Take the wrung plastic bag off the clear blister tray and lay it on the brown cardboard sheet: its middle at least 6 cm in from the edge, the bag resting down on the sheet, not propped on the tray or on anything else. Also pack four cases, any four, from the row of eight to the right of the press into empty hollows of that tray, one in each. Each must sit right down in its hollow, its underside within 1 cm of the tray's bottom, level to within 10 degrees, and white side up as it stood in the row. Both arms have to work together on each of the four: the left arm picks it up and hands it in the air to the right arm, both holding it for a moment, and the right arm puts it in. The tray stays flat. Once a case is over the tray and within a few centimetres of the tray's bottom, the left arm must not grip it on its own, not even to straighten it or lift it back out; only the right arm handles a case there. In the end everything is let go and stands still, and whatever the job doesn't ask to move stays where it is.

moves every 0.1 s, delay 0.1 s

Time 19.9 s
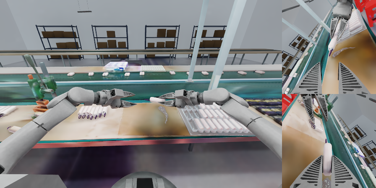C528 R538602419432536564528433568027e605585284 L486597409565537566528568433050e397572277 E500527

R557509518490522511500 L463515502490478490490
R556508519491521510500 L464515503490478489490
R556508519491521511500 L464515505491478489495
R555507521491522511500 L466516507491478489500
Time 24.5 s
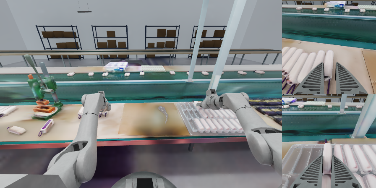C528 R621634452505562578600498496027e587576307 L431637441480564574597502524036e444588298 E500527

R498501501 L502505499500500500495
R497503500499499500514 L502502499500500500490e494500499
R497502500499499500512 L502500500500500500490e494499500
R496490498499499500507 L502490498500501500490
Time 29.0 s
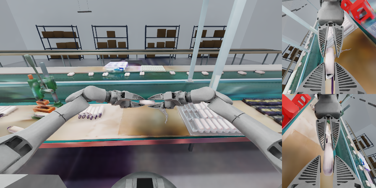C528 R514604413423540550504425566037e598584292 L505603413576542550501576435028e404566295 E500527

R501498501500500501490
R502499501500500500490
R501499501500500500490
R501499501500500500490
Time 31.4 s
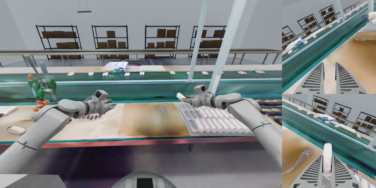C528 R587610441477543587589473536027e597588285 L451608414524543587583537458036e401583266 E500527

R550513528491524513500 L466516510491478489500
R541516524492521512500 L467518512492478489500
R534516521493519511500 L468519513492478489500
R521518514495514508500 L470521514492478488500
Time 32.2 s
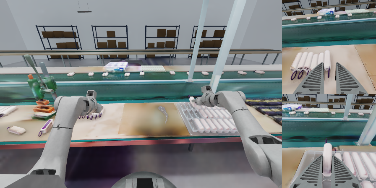C528 R610624453504556583600498497027e583582303 L423624425485560578599507514036e428593283 E500527

L499515510496491494500
R500498501 L500508507498494497500
R500497501 L502504505499497499500
R500496501 L501502502
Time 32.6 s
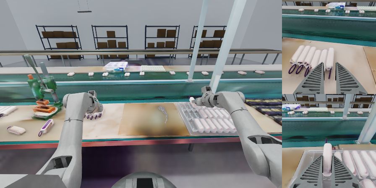C528 R610625453504556583600498496027e583582303 L422628428481564574597502523036e435592288 E500527

R500497501
hold
hold
hold
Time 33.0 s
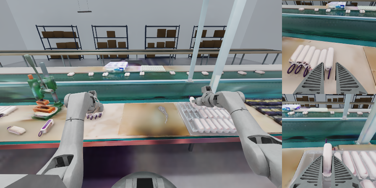C528 R610625453504556583600498496027e583582303 L423628428481564574597502523036e436592289 E500527

hold
hold
hold
R500503500 L500503508
R500506501 L499506516
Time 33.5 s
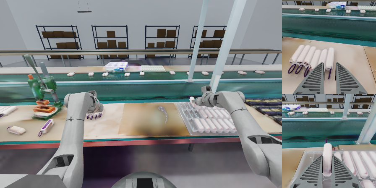C528 R610624453504555583600498496027e583582303 L422629429481564574597502524036e436591290 E500527

R500510500499499499500 L498508522
R500512500 L498508524
R500510500 L498508518
R500509499 L499507511
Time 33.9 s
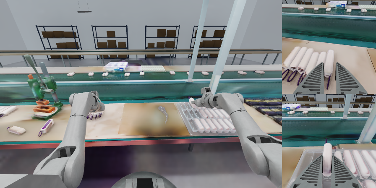C528 R611628453504556583600498497027e583582303 L421633437481564574597502524036e435588294 E500527

R499508497 L500506505
R499509496 L500504503
R499511496 L501502502
R499511496498499500500 L503501501
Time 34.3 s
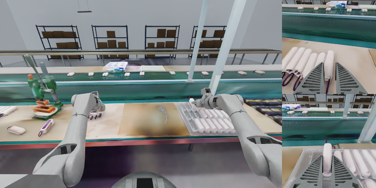C528 R611629453504555583600498497027e583582303 L421635439481564574597502524036e435588296 E500527

R499512496496499500500 L507501500
R500511498495500499500 L511500500
R500507500496500499500 L507502500
R500506500496500499500 L502504500
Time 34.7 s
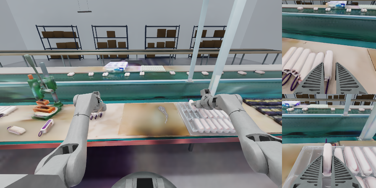C528 R610632453503558581600498497027e582581304 L423635439481564574597502524036e436588296 E500527

R500506499496500500500 L499508499
R500505500497499500500 L499513498
R499504499 L500511498499500500495
R501503499498500499500 L500505499500500500495
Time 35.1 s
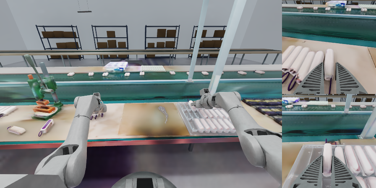C528 R610633453503562579600498498027e582578307 L423638439481564574597502524033e436588295 E500527

R501503499498500499514 L500501499500500500490
R500504499498500499512 L500501499500500500490
R498494495498500499507 L502490498500500500490
R496484492 L504478497500500500495
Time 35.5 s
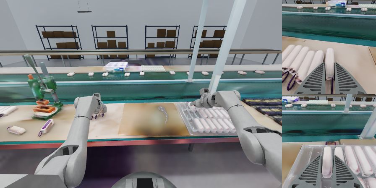C528 R610632453503563578600498498037e583578307 L424637439481564574597502524027e435588295 E500527

R488474486502493497515 L511470496503508503495
R481473479504487494515 L518466495506516507495
R473477472506483491508 L522472488506520509505
R466480469507480490500 L527475484507522510500
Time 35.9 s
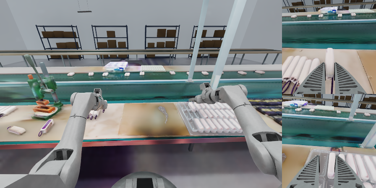C528 R604618449497558582599492509050e588582301 L430625438488559580599507509027e431589292 E500527

R461484468507479489500 L530478483507522511500
R460486469507479489500 L532481483508522511500
R457490469507479489500 L536483483508523510500e460488476
R456491470507479489500 L538486482507523510500e463485480
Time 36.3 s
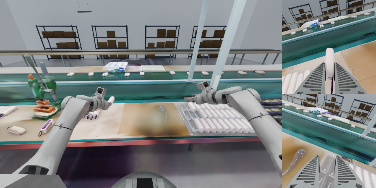C528 R585606437477547585589474538051e599587285 L446615431510548587594525475027e415587281 E500527

R454494470507478489500 L537487482508523511500
R455494471508478489500 L538487483508523511500
R453496471508479489500 L538489483508523511500
R452498472507479490500 L538489484508523511500
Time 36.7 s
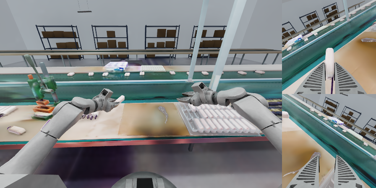C528 R568600427460541582571458556051e606587278 L460610425530542586579539453027e404581276 E500527

R451499474507479490500 L539491484508522511500
R452498476508479489500 L538491485508522511500
R450498477509478489500 L540491486508523510500
R451496480509479490500 L539490487509523510500
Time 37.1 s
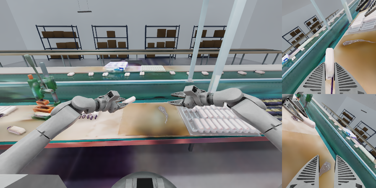C528 R544598416440539570541440569051e608585277 L479607418554539575549557435027e399574278 E500527

R451499484509479490500 L540490488509522510500
R449501487509479490500 L540491489509522510500
R454502495508481491500 L536491492508520509500
R460504501508484492500 L532490495507518508500
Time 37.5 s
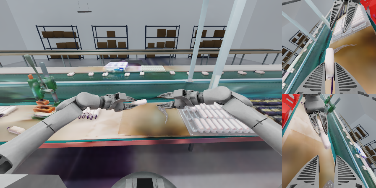C528 R524600409427541554511428569051e606584284 L495605413569540560519570431027e399568286 E500527

R471505507505490496500 L527491498506514506500
R478507509502495498500 L521492500505510504500
R487507507 L513496500503506502500
R492506504 L508498500502504501500
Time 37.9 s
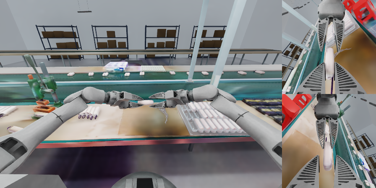C528 R515602412423541549502425566051e600583291 L503603413575542552504575434027e402566293 E500527

R497505502 L504499499
R499504500 L502500499
R500504499
R500505499
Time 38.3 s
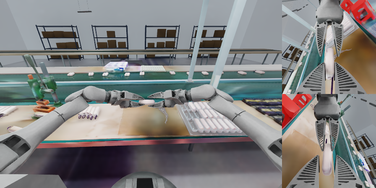C528 R514602413423541549502424565051e599583292 L505603413576541550502576435027e403565295 E500527

R500505499
R500503499
R500502499
hold
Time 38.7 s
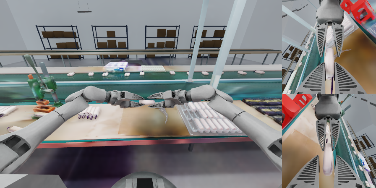C528 R514603413423542549501425566051e599583292 L505603413576542550502576435028e403565295 E500527

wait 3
R500501501500500500495
R500500502500500501495
R500499502500500501490
R500498501500500501490
R500497501500500500490
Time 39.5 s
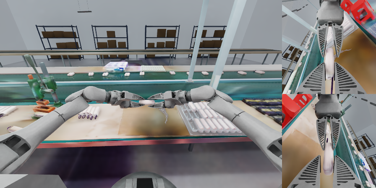C528 R514603413423541549501425566040e599583292 L505603413576542550502576435028e403565295 E500527

R500497501500500500490
R500498500500501500490
R500500500499501500490
R499500500500500501490
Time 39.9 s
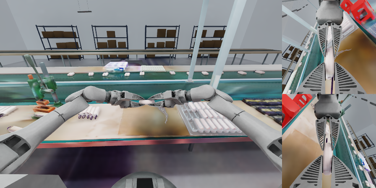C528 R514603413424542549501425566027e599583293 L505603413576542550502576435028e403565295 E500527

R500500500500500501490
R500499500500500500495
R500499500500500500495
R500500500500500500495 L500499500500500500529
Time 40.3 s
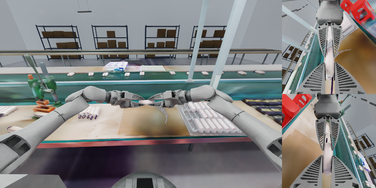C528 R514603413423541549502425566027e599583293 L505603413576542550502576435028e403565295 E500527

R500500500500500500505 L500499500500500500529
R511500500 L491491491500500500517
R522500500 L483483482
R535501504497508503500 L471489485496492497500
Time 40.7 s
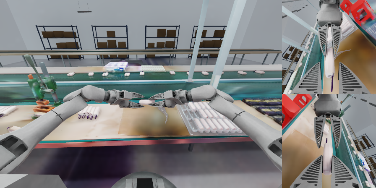C528 R517602413423541549502425566027e600583291 L502599409576541550502576435055e400565291 E500527

R541503506494515507500 L464498490493485494500
R545509509492519509500 L458507493492480492495
R548511512490521510500 L454512495491478491495
R548512515490521510500 L454517496490477490490
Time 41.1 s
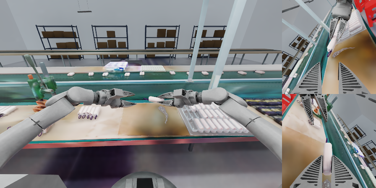C528 R535601419432536564529433568027e604585284 L486596408565537566528569433050e393566277 E500527

R547512518491521510500 L454518498490477490490
R546511520491522511500 L456520499489478490490
R545510520490522511500 L457519501490478490495
R544511521490522511500 L457517503491477489500
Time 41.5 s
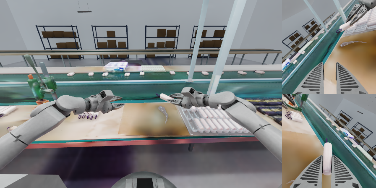C528 R552603427447536577555446563027e604588279 L469600409549538579555556438037e391569266 E500527

R544510523491522511500 L458517503491477489500
R543511523491521511500 L459518504490478489500
R543508525492521511500 L459517506491478489500
R544508526492522511500 L458516508492477489500
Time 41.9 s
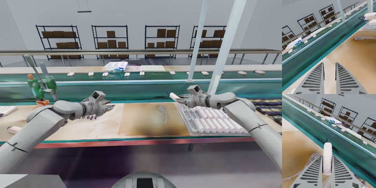C528 R573608438469541586583467545027e597590283 L448607412524543587583537458036e397579262 E500527

R543510526492522512500 L460516509492477489500
R541513526492522512500 L461517510492478488500
R539515525492522512500 L462518511492478488500
R532517521493519511500 L464520512491477489500
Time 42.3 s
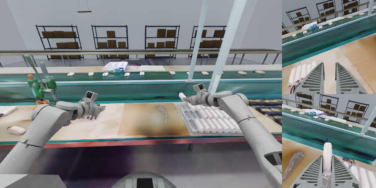C528 R591615448491548587597485519027e588588293 L430615415502551586597521486036e408588268 E500527

R525519518494517509500 L467521513492478488500
R516519512495513507500 L473520514493480489500
R508516507496510506500 L477521514494482491500
R506511503498506504500 L487517512495486493500
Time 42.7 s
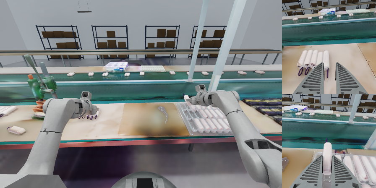C528 R600623453502555584600496500027e580585301 L417624421485560578599506514036e421592278 E500527

R502507502499503502500 L493514509496490495500
R502502501 L498509506498494497500
R501498502 L498506504499496498500
R502497501 L498502502
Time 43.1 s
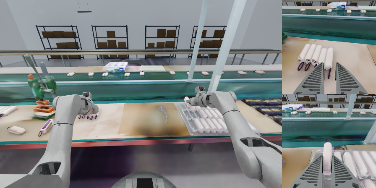C528 R599625453503556583600498497027e577585302 L416629423481564574597502523036e429593284 E500527

R502497501 L498499501
R502498501 L497499500
R502498501 L496500499
R502498501 L496500499
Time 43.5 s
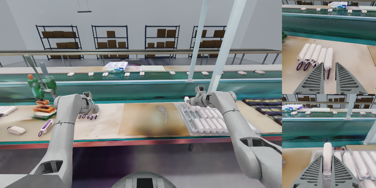C528 R599625453503556583600498497027e577585302 L416628424481564574597502524036e430593285 E500527

R502499501 L496500499
L498500500
hold
hold
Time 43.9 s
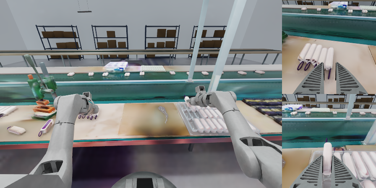C528 R600624453503556583600498497027e577584302 L416629424480564574597502524036e429592285 E500527

hold
R500503499 L498502508
R501507499 L497505516500499500500
R501512498 L498507522
R500516497 L500508525
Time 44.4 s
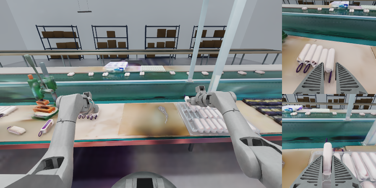C528 R601625454504555584600498497027e577585302 L414631429479565573597502526036e429591288 E500527

R499515496 L500508518
R498513496 L500507511
R498511495 L500506506
R498511495 L501504503
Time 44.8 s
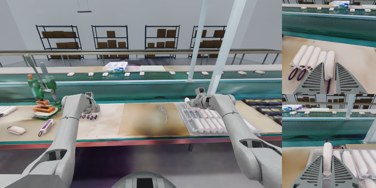C528 R601628453504555584600498497027e577585301 L414634434479565574597502526036e429588292 E500527

R498510496498500500500 L503502502
R499509496497500500500 L505502501
R499509497496500500500 L508501501
R498507499496499500500 L512501501
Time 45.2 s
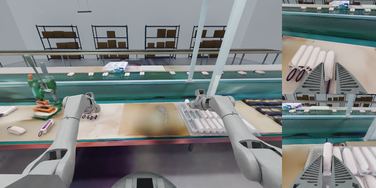C528 R601632452504557582600498496027e577585302 L414635434479564574597502526036e429588292 E500527

R498506500496499500500 L508502501
R499505500496500500500 L503503500
R498504500497500500500 L501507500e494499497
R498503500497499500500 L501512500e493500496
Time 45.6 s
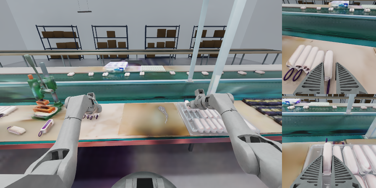C528 R601633453504561579600498496027e577582305 L416636435479564574597502526036e430588292 E500527

R497504500497499500500 L500510499500500500495
R499502500 L502505499500500500495
R498502499498500499514 L504502499500501499490
R498503499498500499512 L505502499500501499490
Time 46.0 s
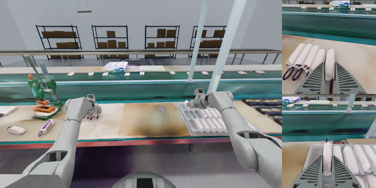C528 R601633453504562578600498497029e577581306 L415638435478564574596503526029e429588291 E500527

R496493496499500500507 L507490499500501499490
R494483492 L509479498500501499495
R488474486502493497515 L516469497503508503495
R481471481504486494515 L523465496505516506495
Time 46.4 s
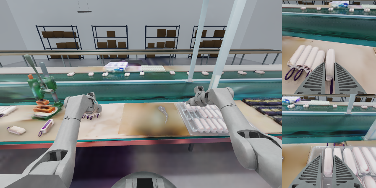C528 R598625451502561579600496500044e580582304 L419630434481562576598504521027e426588290 E500527

R476475475506482492508 L528470490506521509505
R472477472507480490500 L530473487508522511500
R467481471508479489500 L536478486508523511500
R465483471508479490500 L538481486507523511500
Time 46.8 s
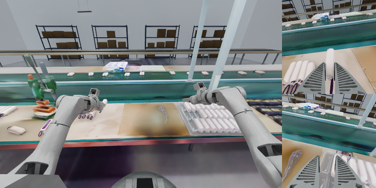C528 R586612442487552584595482526051e590588292 L432618431499552585598517491027e414586282 E500527

R462487471508479490500 L540483486507523510500
R461488471508479490500 L540484486508523510500
R459490471507479490500 L541486486508523511500
R459491472508479489500 L541487486508523512500
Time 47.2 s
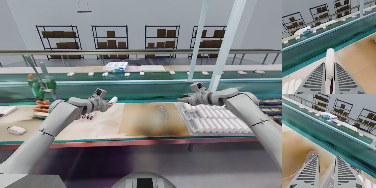C528 R570604431467544584580465550051e601589281 L450612425521544587587532462027e403580275 E500527

R458493474508479489500 L541488486508523511500
R457495474508479490500 L541489487509522511500
R456494475508479490500 L542491487509522511500
R455496475508479490500 L543490488508523511500
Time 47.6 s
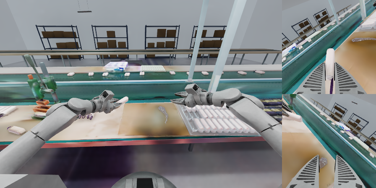C528 R555600422451540578559450563051e606587276 L466608421540540583568548444027e397574275 E500527

R454496478508479490500 L542489490508523511500
R455495482509479490500 L542488491509523510500
R454495486510479490500 L543488491509523510500
R453497489509479491500 L543489492509522510500
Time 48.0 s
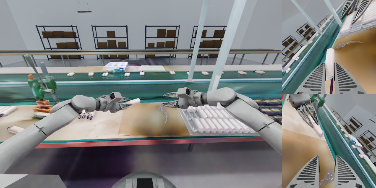C528 R535599413435540564530435570051e608585278 L484606416560539569538563432027e396568281 E500527

R458499496508481492500 L540489495508520509500
R463500502508484493500 L537490496507518508500
R471502507506490496500 L528490499506514506500
R478503510503495498500 L522492500505511504500
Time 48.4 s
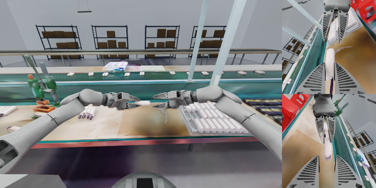C528 R517602411424542550503425566051e603583289 L501604413573542554508573432027e400564292 E500527

R486504508 L514495501503507503500
R492502506 L509497500502504502500
R496501503 L504499500
R498500501 L502501499
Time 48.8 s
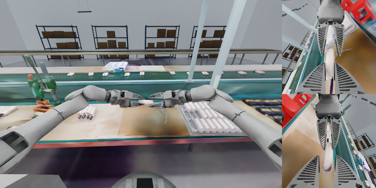C528 R514603413424542549501425566051e599583292 L505603413576542550502575434027e402563296 E500527

hold
L501501499
L501502499
hold
hold
